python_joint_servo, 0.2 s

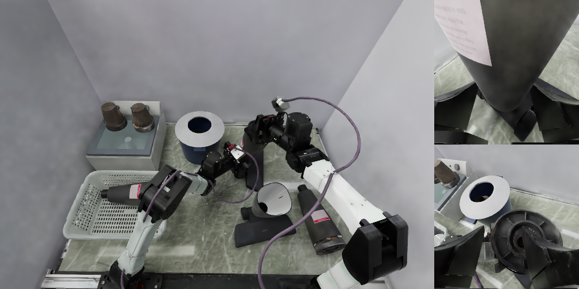R joints 20 97 82 1 -14 11, 480 -84 306, 81 54 -21, 50 -83 -23, 63. L joints -32 136 77 57 19 8, 496 -72 94, 62 -79 -3, -78 -61 -13, 87. Camera -60 33 867, 63 2 -78, 6 -100 2
right.servo_j([0.340, 1.687, 1.439, 0.023, -0.242, 0.185])
right.gripper.move(0.063)
left.servo_j([-0.565, 2.365, 1.342, 0.987, 0.333, 0.148])
left.gripper.move(0.087)

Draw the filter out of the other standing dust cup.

right.servo_j([0.349, 1.681, 1.425, 0.031, -0.241, 0.186])
right.gripper.move(0.064)
